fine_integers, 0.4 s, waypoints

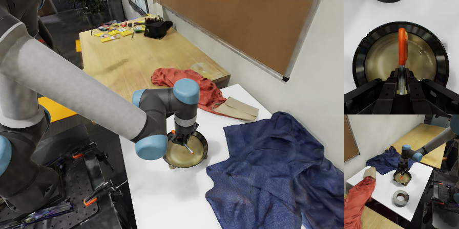R 533 -110 103, -1 13 -99, 100 9 0, 10. Camera 308 -492 711, 31 63 -71, 84 -53 -10
53275,-10967,10299,-20571,-22424,-1374,1008

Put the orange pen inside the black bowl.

53110,-10769,6429,-20482,-22479,-1380,0
